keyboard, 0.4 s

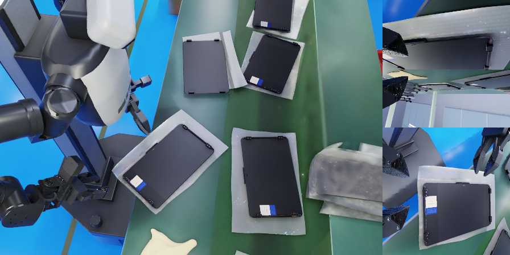R -311 1114 461, 45 76 47, 72 0 -70, 47. L -174 1162 702, 55 34 -76, 24 -94 -25, 33. Camera 1242, 0 85 53, 100 0 0

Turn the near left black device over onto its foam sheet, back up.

R> x1 L> a3 s7 k1 q4 l3 x1
